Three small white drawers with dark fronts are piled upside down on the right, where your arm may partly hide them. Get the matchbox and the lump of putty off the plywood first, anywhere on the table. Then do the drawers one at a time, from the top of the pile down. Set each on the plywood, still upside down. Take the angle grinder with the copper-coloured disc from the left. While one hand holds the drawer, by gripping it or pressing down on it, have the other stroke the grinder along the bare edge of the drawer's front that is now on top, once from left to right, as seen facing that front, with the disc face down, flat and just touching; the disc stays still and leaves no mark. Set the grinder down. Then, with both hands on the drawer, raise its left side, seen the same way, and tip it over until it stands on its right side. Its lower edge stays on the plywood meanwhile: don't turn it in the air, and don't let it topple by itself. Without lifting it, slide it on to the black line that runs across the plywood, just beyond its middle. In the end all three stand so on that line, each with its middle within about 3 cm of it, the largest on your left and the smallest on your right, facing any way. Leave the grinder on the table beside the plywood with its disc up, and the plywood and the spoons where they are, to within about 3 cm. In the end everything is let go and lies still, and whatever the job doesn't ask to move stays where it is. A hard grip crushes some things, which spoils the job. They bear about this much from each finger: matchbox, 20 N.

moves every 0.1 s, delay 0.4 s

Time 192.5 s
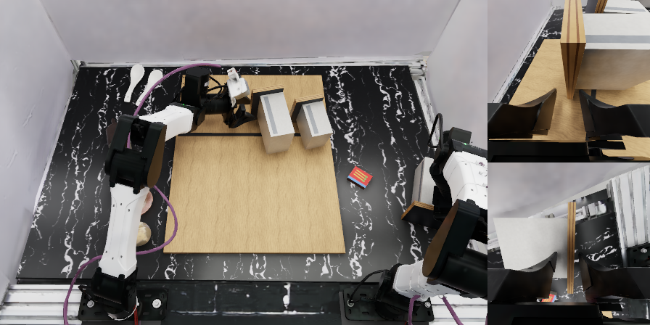C559 R624723344559579485471503404045 L507726428593525526523515404050

R498502497
R498502497
R498502497
R498502497
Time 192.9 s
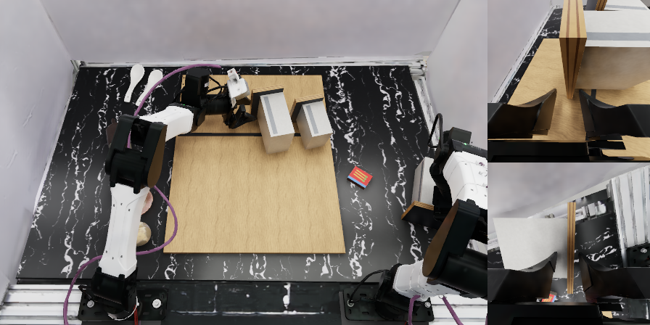C559 R624723343559579485471503404045 L507727428593525526523515404050

R498502498
R498501496499500501460 L487493496498498499536
R497501494499500501460 L474487493496495499536
R496502493498499502468 L469484490495494499525
R497502498500499502488 L459476486492490498500
R497502498500499502488 L454465487491486497500
R497502498500499502488 L463467488492488497500
R497502498 L463470488490486496500
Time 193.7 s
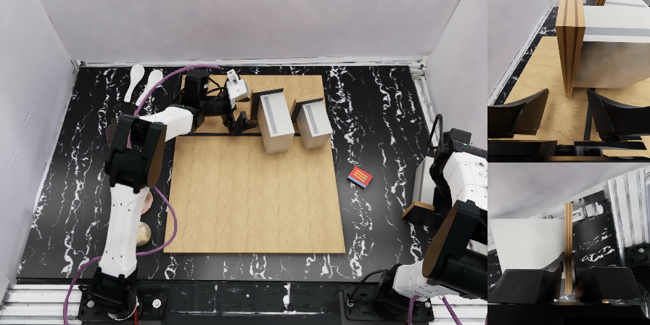C559 R624722342559579483470502405013 L505729427593527526524511404085

R497502498 L462478486487484496500
R497502498 L456486480483481496500
R497502498 L452482481482479496500
R502492506504499499490 L452479482483478496500
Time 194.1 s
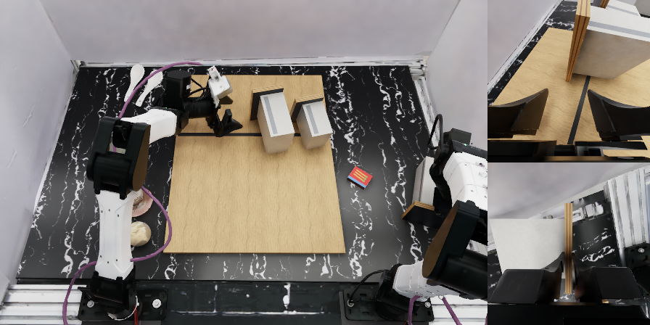C559 R624722342559579483470502405013 L494723424590528534534503406086

R507481513508500495490 L453478482482478496500
R505466513508499495490 L454483479482479496500
R503452513508498495490 L454487478480479496500
R503452515509498495490 L465493481484484497500
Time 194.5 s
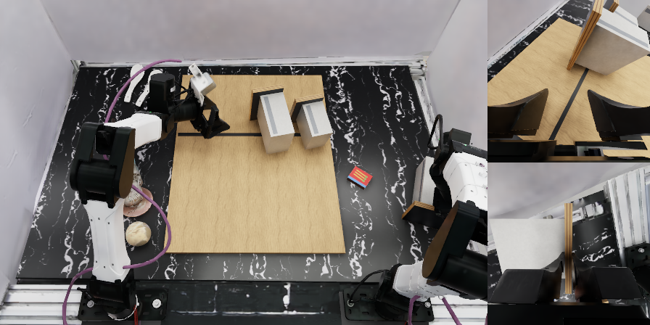C559 R624722342559579483470502405013 L483721420584531543549488414086

R503446525513489493490 L465494480484484497500
R502445533517481492490 L463495477483483497500
R502448538519475492490 L455496473481481496500
R501451542520471491490 L450493472481480496500
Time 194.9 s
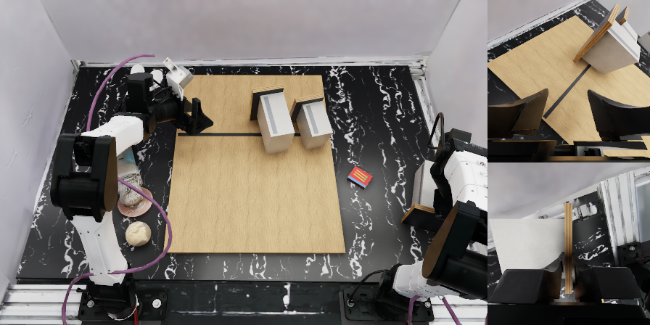C559 R622720339557579478470496405013 L470716417576536554564474428086

R504458542520477491490 L462494477486485497500
R504464544520476491490 L465498475485485497500
R504468544519476491490 L465501473484485497500
R504469543519478491490 L468502474485487498500
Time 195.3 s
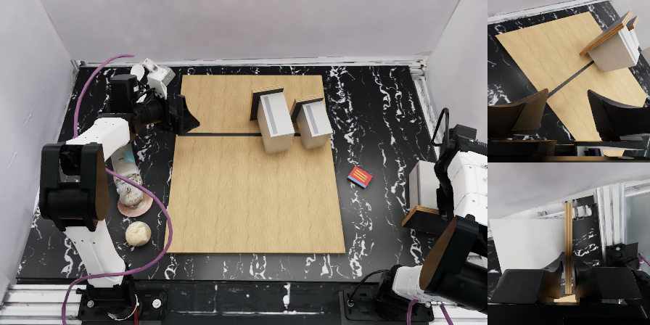C559 R620714338557580484483493402013 L459714413568543559573462443086

R503466544521477491490 L462500474485486498500
R503464546522476491490 L461500473485486497500
R503464546523478491490 L466499475487487497500
R502462547523477491490 L462496475487486498500
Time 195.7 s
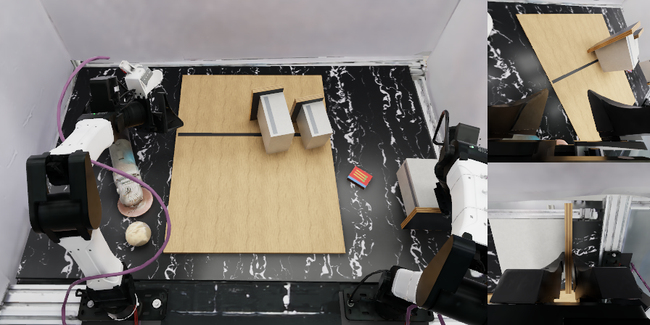C559 R619712340558581496503493400013 L448713409561549563579454460086

R502462548523476491490 L462493475487486498500
R502462548523477491490 L465492477489487498500
R501460548524476491490 L461490477489486498500
R501459549524475491490 L460490476489486498500
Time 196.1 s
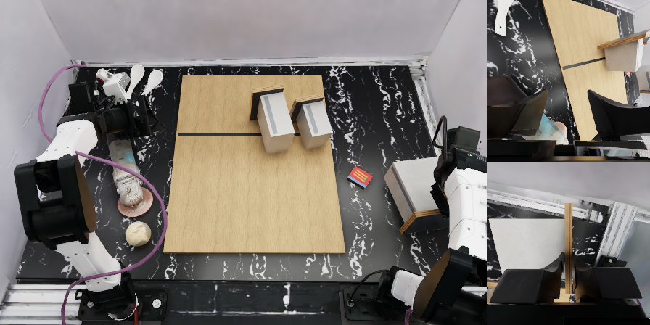C559 R617712341556582506521493402013 L436715404553557563582447478086

R502458549525477491490 L465489478490487499500
R501457549525474492490 L463493478488486498500
R501456550525472492490 L464499476486485498500
R502457548525476492490 L473499480488488498500
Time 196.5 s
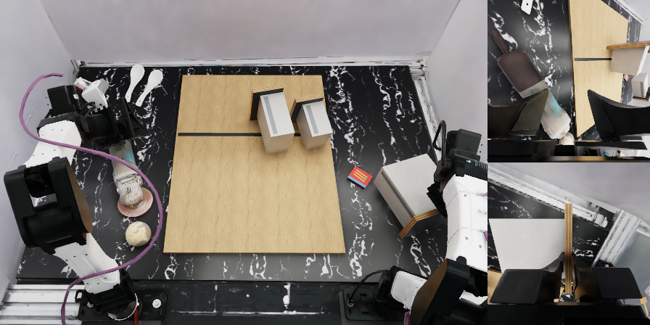C559 R615713343553583516539493408013 L425716398547564562583444496086

R502456548525475491490 L479516484486486497500
R501455548525473491490 L487532488484485496500
R499454549525470491490 L492531491486488496500
R498454549526468491490 L494524491490491497500
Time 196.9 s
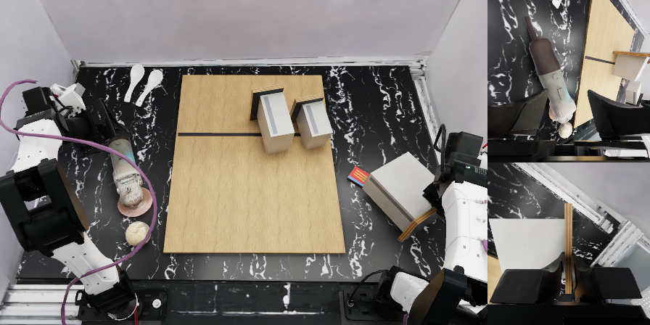C559 R613713345546585527557495418013 L413715394539569561581443513086

R496454549526466491490 L496513491494494499500
R494455549525465492490 L497508491497496499500
R491454549525464492490 L498507492497497499500
R489454550525464493490 L499507492498497499500
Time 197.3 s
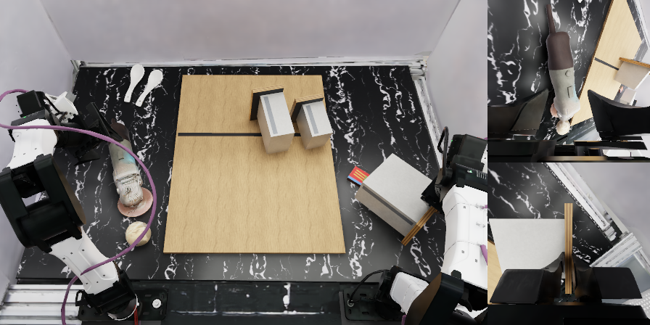C559 R611713346539586534571496430013 L409719392534575557578444527086

R486455550525464493490 L499505493
R483455550525464494490 L499502495
R479456550525464495490 L499497499
R474457550525463496490 L499495501
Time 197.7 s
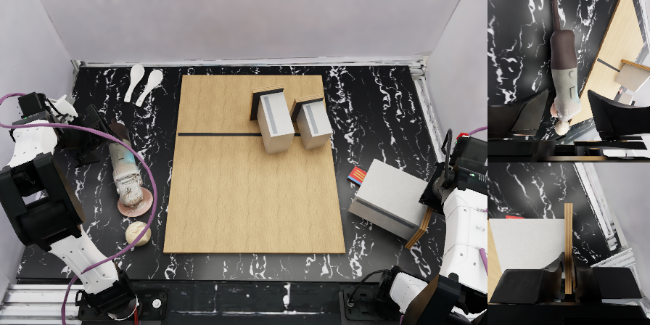C559 R608713347526587543587498450013 L408721391533577555577444531086

R473457549524466497490 L500494501
R471457547524469498490 L500495501
R472457546524473498490 L500497500
R472456545524475499490
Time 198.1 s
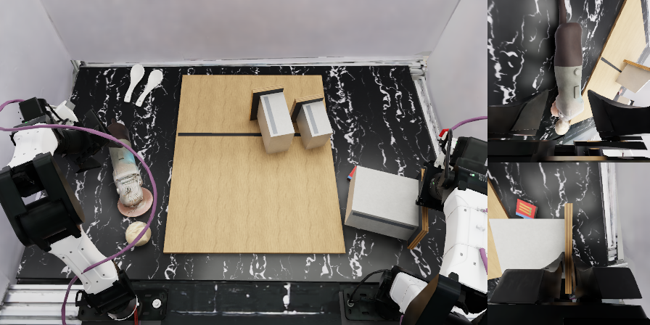C559 R602714350511587549597500478013 L408724389533578554575444535086

R470456545524475500490
R468457545524475501490
R466456545524474501490
R464456545524474502490
